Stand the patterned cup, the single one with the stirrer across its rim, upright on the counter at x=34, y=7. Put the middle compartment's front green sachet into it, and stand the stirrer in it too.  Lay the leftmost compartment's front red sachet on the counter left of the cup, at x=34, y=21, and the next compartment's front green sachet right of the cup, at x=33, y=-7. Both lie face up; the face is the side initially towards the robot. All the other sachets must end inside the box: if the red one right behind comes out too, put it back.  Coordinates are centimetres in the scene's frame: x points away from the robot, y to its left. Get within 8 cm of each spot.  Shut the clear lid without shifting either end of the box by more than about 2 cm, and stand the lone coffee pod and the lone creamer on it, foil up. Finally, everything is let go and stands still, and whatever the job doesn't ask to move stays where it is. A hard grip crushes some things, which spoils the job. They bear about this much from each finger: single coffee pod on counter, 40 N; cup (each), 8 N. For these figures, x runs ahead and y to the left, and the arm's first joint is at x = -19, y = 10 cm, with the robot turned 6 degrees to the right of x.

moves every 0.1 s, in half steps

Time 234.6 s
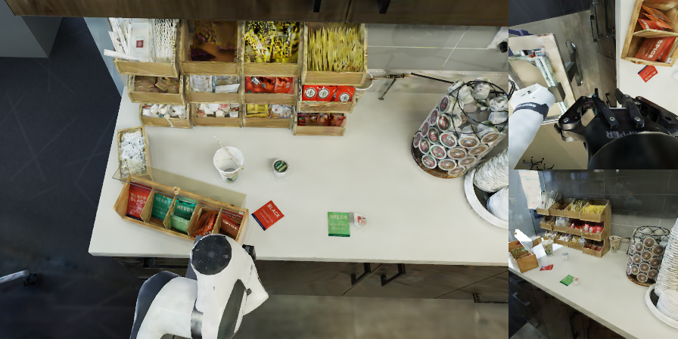C563 R498744296518598508522488597045e474675172

R358498531536512487500e461622452
R349498554534512488500e449608487
R343496569532510489500
R339496577532510489500
R336498580531510491500
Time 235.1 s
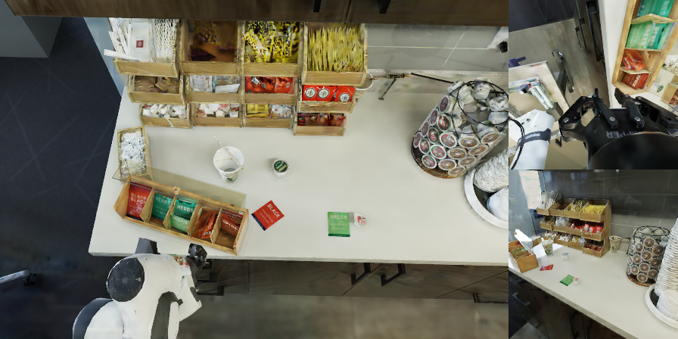C563 R469746303525594524524470592045e468691169

R353498595529510492500
R368500608526508494500
R407504630520506497500
R439508648514504499500
R467504619511504501500
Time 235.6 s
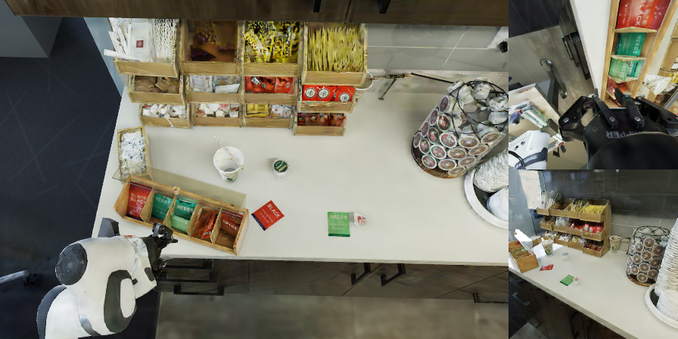C563 R451749318530590532525460588045e459697180

R480498580508502504500e476486563
R478492540508500504500e493484526
R473490514507498505500
R473490504507496505500
R478492505507498505500
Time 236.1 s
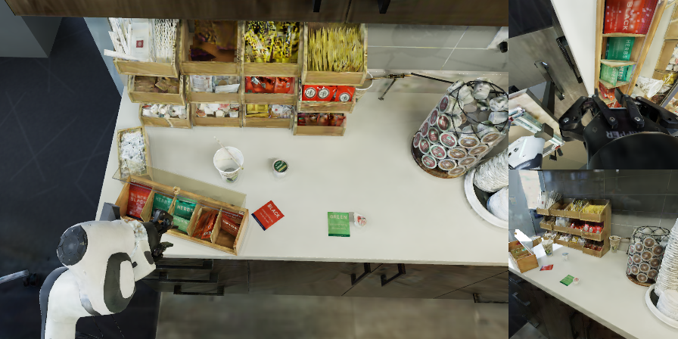C563 R450749327531589534526458587045e455698188

R484494502504498505500
R491498502
hold
R504500502
R507500499
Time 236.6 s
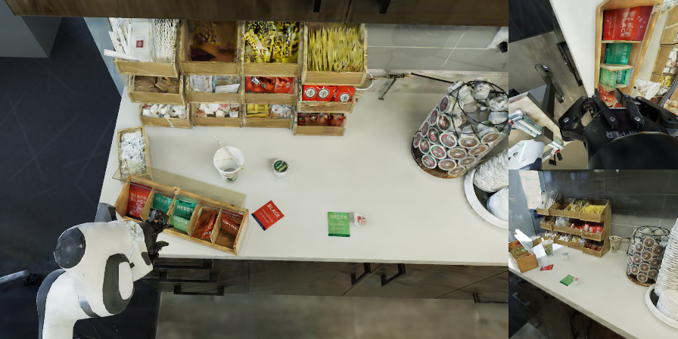C563 R447748328528589535527458587045e456696187

R507500499
R506502501
R504502502
hold
hold
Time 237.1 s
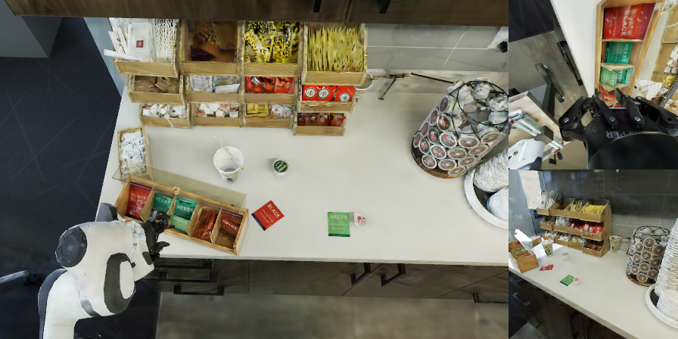C563 R448749327529589534527458587045e456695188

hold
hold
hold
hold
hold
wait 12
